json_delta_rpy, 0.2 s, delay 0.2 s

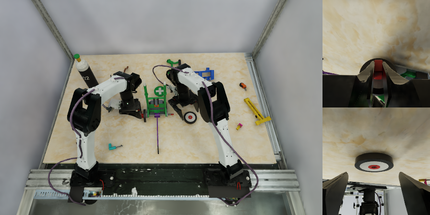R 320 -153 33, -25 -15 -96, 50 -86 0, 87. L 305 109 39, -24 -2 -97, 97 6 -24, 14. Camera -158 -46 946, 49 4 -87, 1 -100 -4

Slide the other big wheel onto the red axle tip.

{"right": {"position": {"x": -1.0, "y": -1.2, "z": -6.1}, "rotation": {"roll": 0.1, "pitch": -0.2, "yaw": 0.2}, "grip": 1.00}, "left": {"grip": 0.00}}
